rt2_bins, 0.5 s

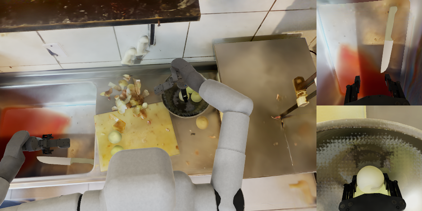R 511 -197 299, 0 -16 -99, 99 17 -3, 56. L 299 478 283, 20 0 -98, -98 0 -20, 55. Camera 12 -29 1476, 36 -2 -93, -6 -100 0

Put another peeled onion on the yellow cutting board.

0 127 139 193 128 128 128 200 128 128 128 128 128 128 60
